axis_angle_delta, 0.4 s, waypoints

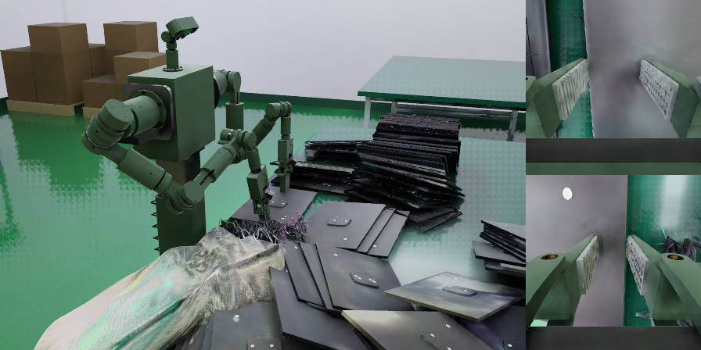R 325 53 26, 7 26 -96, 0 -97 -26, 30. L 293 391 20, 4 -13 -99, 1 -99 13, 54. Camera 944 -1676 871, -32 88 -34, 94 34 0

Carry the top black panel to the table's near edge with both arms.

right position: -0.2 -0.5 0.4; rotation: 0.96 0.29 -0.02 0.5; gripper: 2.8
left position: 0.0 0.6 0.2; rotation: -0.80 -0.09 -0.59 0.5; gripper: 5.2
